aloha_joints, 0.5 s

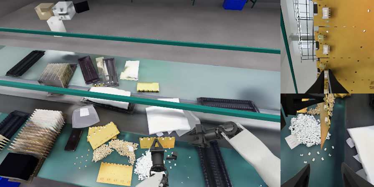R joints -3 -43 23 88 -4 -1 65, 472 -212 215, 6 77 -64, 100 -8 0, 47. L joints -7 13 -46 -88 -65 42 -15, 471 -28 193, 98 -3 -20, -20 -7 -98, 6. Torso joints -65. Base. Camera 158 60 965, 66 0 -76, 0 -100 0
[-0.114, 0.226, -0.811, -1.530, -1.131, 0.735, -0.263, 0.07, -0.049, -0.743, 0.403, 1.544, -0.075, -0.026, 1.137, 0.52, -0.065, 0.000, 0.000, 0.000]

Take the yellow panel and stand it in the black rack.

[-0.066, 0.239, -0.900, -1.487, -1.087, 0.785, -0.371, 0.00, -0.049, -0.743, 0.403, 1.544, -0.074, -0.026, 1.137, 0.52, -0.065, 0.000, 0.000, 0.000]
